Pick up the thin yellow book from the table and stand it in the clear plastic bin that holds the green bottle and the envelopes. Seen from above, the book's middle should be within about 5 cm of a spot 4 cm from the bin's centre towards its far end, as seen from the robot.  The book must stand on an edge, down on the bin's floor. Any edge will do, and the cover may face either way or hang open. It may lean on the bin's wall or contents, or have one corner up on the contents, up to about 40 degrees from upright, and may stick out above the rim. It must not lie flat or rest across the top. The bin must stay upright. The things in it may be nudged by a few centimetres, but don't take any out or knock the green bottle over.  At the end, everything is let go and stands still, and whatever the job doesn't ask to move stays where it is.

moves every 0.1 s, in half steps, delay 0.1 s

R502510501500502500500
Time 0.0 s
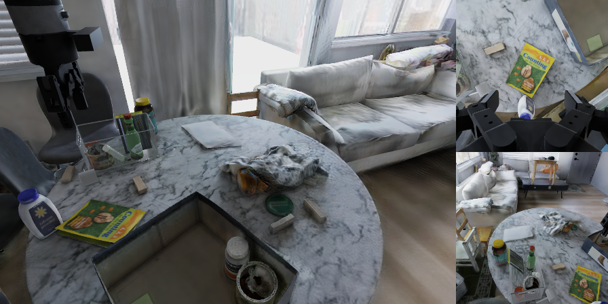C534 R422556364499600499524499403085

R508538502502508501500
R511578504504516499500
R512618502506522500500
R508646496506528500500
R497664489508532501500
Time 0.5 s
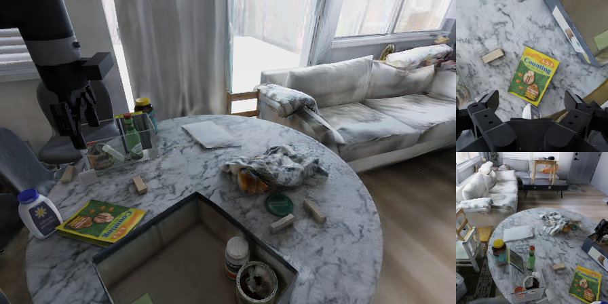C534 R424571364500600502514502401085

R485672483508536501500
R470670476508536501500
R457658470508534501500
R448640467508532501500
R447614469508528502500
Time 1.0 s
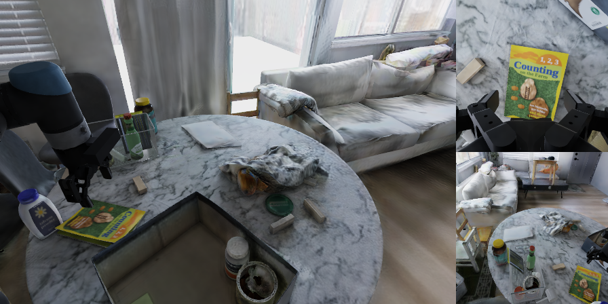C534 R418611359503600509485510402085

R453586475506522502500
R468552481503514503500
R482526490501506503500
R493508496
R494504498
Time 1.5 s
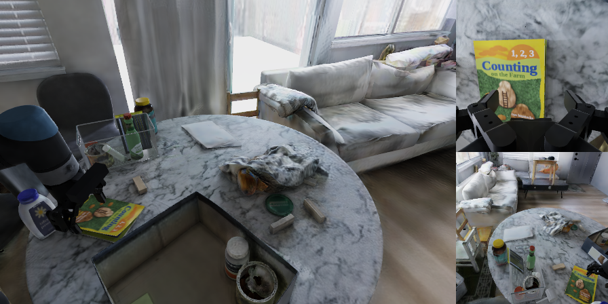C534 R412622356503599512475512404085

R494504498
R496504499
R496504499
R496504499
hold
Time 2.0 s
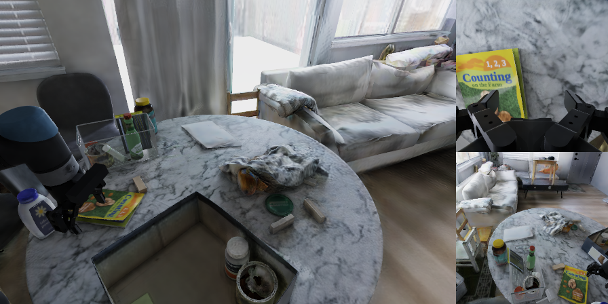C534 R412623356503599512475512404085

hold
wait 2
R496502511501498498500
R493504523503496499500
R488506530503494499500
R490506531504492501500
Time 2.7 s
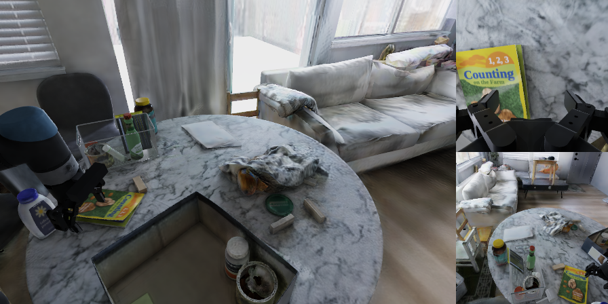C534 R411623358503599513476513404085

R490506531503492499500
R495502522
R495502522503496499500
R496502526503496499500
R494504534504494499500
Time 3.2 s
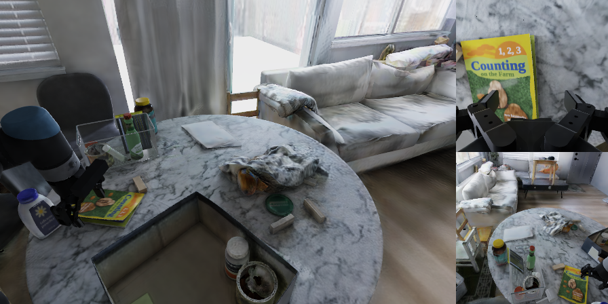C534 R409625363503599515480515403085

R492502533503492499500
R492504533504492499500
R495502522
R500512513
R504520508
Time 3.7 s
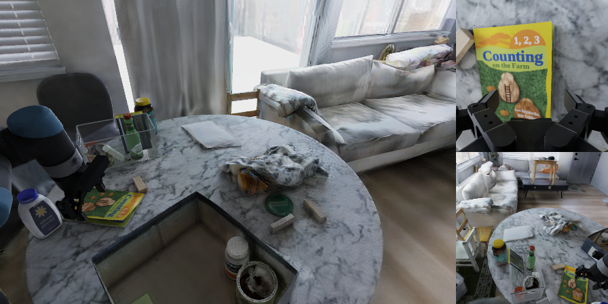C534 R407626369502598517485517403085

R502530507
R503530505
R501524504
R501520509
R500516513
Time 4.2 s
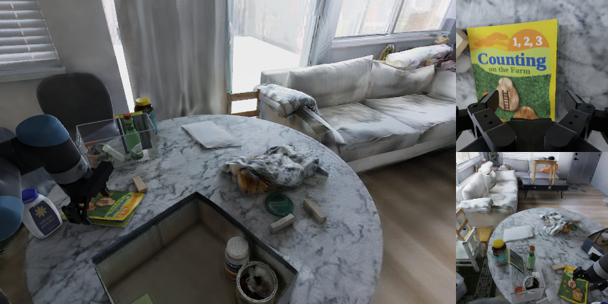C534 R407632371502598518485518403085

R502510520
R505500525
R505484523
R505476518
R503460516499500497495
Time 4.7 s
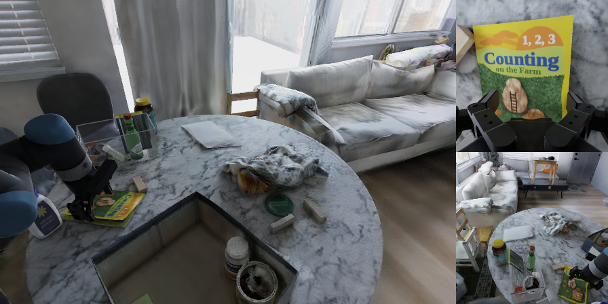C534 R408633375502598517485517403085

R505450518501500498495
R505440518501500498483
R506438521500500500488
R505442523501500498473
R506446527501500498485
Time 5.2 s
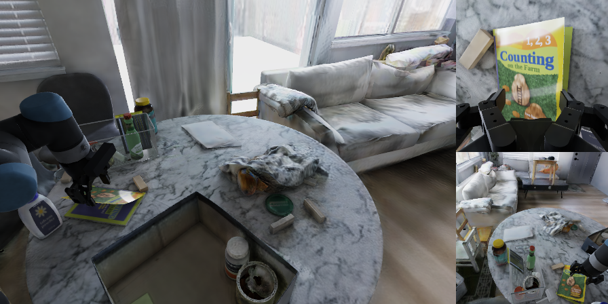C534 R408620379502599517484517403067

R505458529501498498470
R507466530500498500483
R506476527500500500467
R504480527500500500477
R502486520501500498463
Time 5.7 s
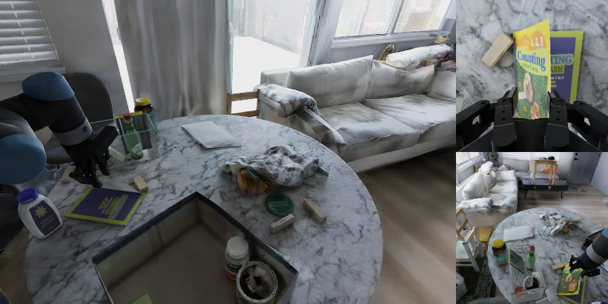C534 R409613385502599517484517403024

R503492511501498498476
R503494505501500498480
R501494503500500500495
hold
hold
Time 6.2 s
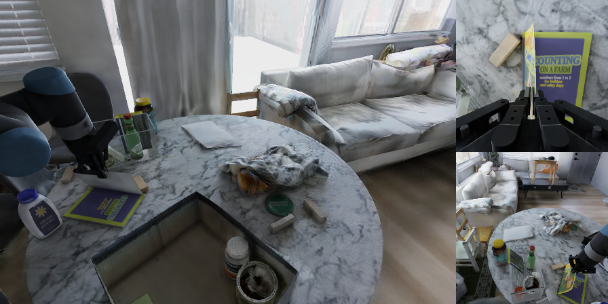C534 R410612386503598517484517403003

R500474500489500501500
R501450498480500502497
R501416498469500505497
R501400498465498506497
R500396500460498506497
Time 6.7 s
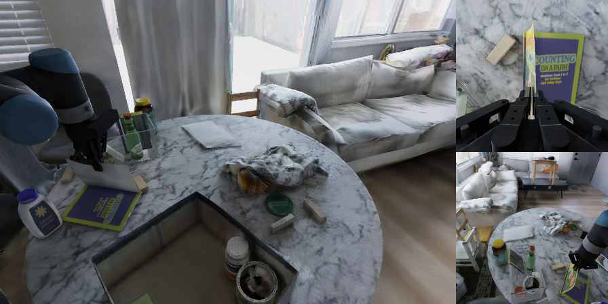C534 R410602385500600503484503401002

R501404498461498504497
R501426498465500504497
R500440500470500503497
R499458502482500503497
R501462503494500500497
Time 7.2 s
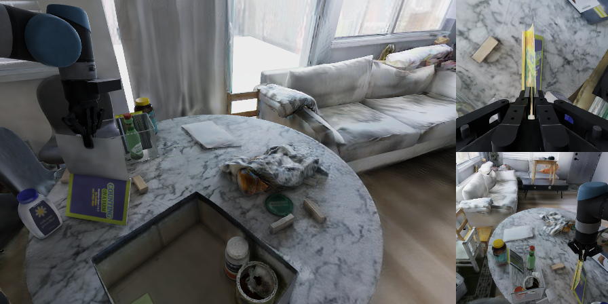C534 R409584385496597475485475404002

R501456503
R501446503
R501416503
R500392500
R501370503
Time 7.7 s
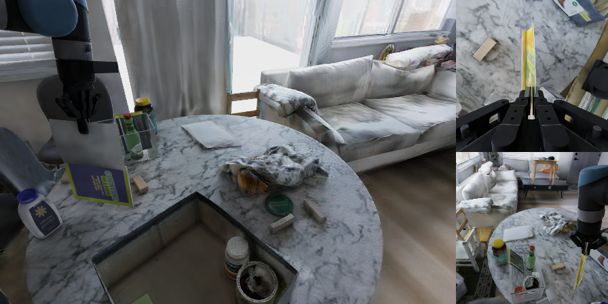C534 R409569385496596474485473405003

R500368500
R500370515
R496374526
R494386553
R491398568
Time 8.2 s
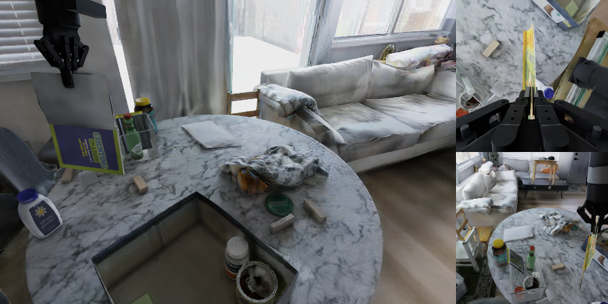C534 R409543388496596474485473405003

R494440553
R497476524
hold
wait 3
R499496508
R502486532500494500497
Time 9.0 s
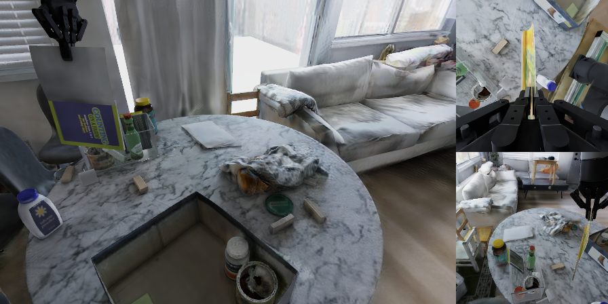C534 R408533396496596474485474405003

R502476566500488500497
R501468597500480500497
R495468622500478500497
R488472639500474500497
R476482648500474500497
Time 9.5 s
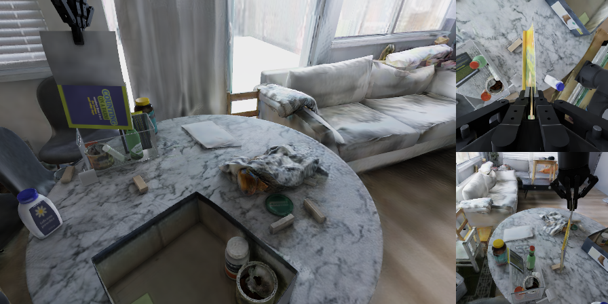C534 R408527415499597474496474404003

R467492645500472500497
R457504637500472500497
R451512621500474500497
R451518602498478499497
R459518575498484499497
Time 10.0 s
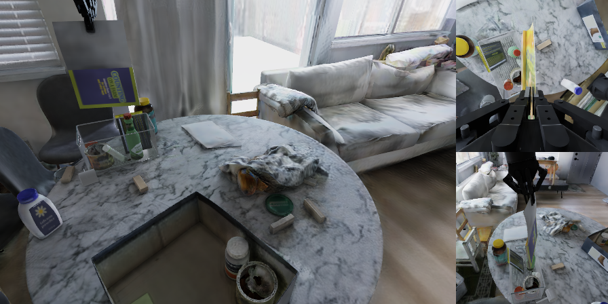C534 R398527449505597475518474405003

R473514546498490499497
R488508517
R499504504
hold
hold
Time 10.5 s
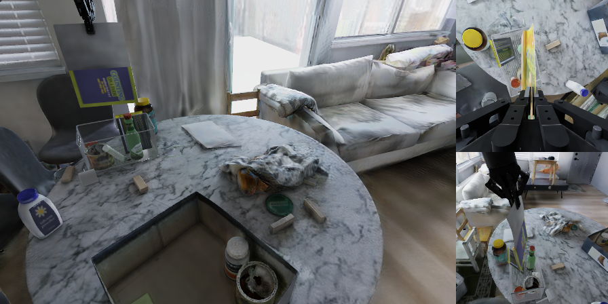C534 R395529454506596474522474406003

hold
R503508503
R510532509
R516568516
R524600518502502501497
R525620512
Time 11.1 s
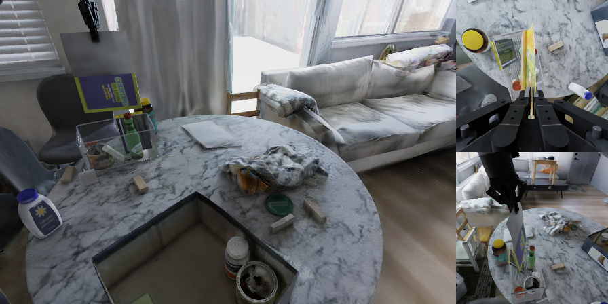C534 R397540457506596474522473406003

R527632502502504501497
R522632490
R518620483
R512596481500502500497
R509560484
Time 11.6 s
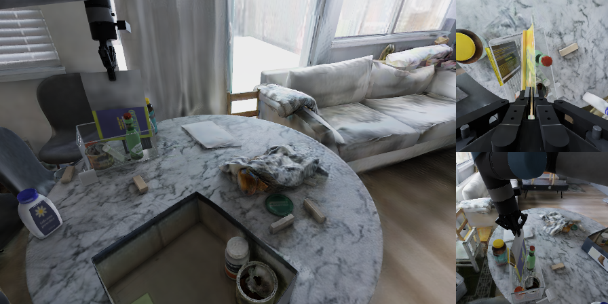C534 R401570456505597474521474406003

R505522491
R504500495
R503494497
R503494499
R503494499
R503494499
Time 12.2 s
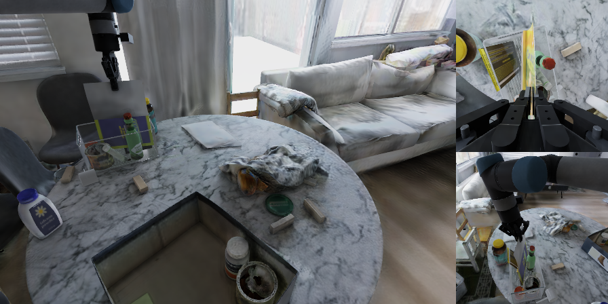C534 R402573455505596474520474406003

R503496499
hold
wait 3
R500512500
R500524500
R501532498
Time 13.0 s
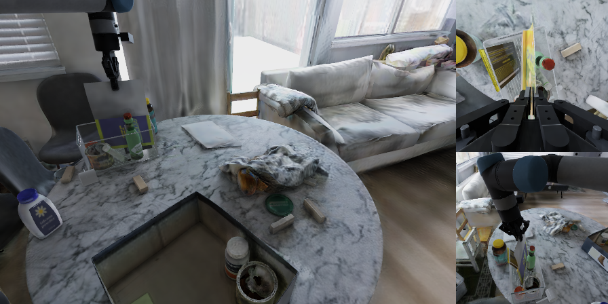C534 R402573455505597474520474406003

R501532498
R501528498
R500524500
R500516500
R500512500
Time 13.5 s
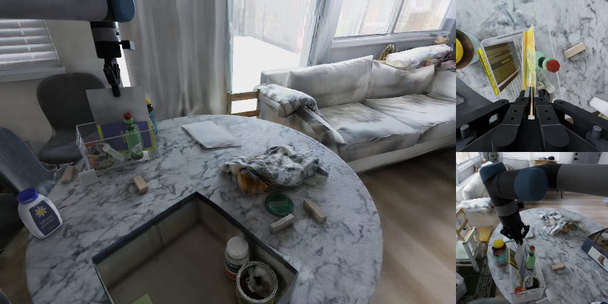C534 R402579454505597475520474405003

R500508500500500500531
R500508500500500500531
R500506500498500499531
R500506500497500501519
R500504500500500500507
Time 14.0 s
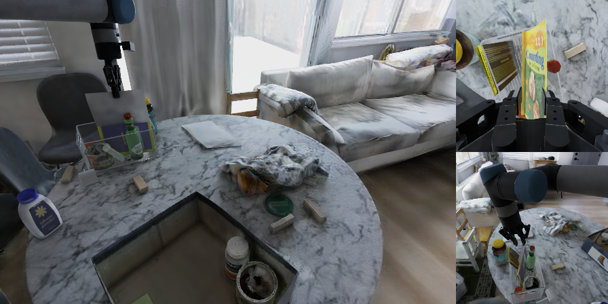C534 R402579454506596474520474406034

R498504499
hold
hold
hold
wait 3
R499488504500500500517
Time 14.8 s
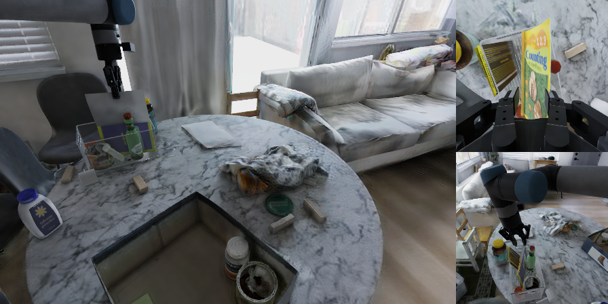C534 R402580454506597475520474405034

R498476508500500500517
R497448516500500500533
R496428520499500502521
R494404525499500502534
R493396529498500499521
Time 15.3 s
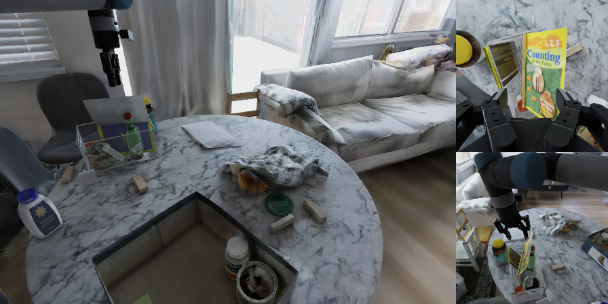C534 R402569457505597475520474405066

R495432522498500499517
R499476510
R500506500
R502506501
R502504501
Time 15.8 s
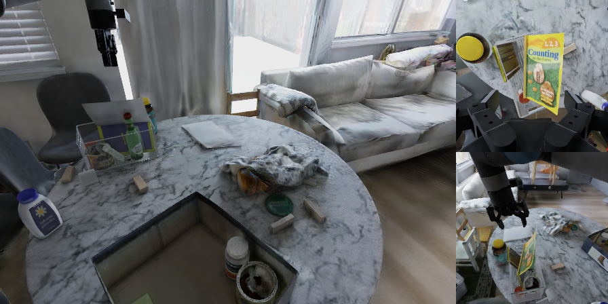C534 R401558460505597474520474406084

R502504501
hold
hold
hold
hold
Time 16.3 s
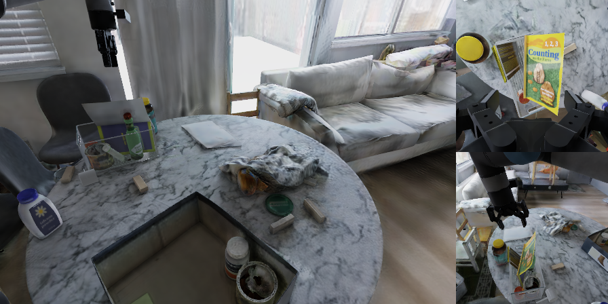C534 R401558460505596474520474406084

hold
hold
hold
hold
hold
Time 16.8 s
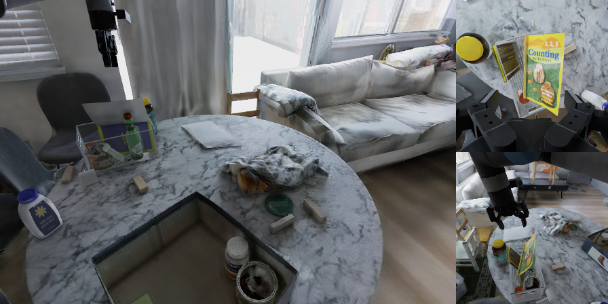C534 R401558460505596474520474406084

done
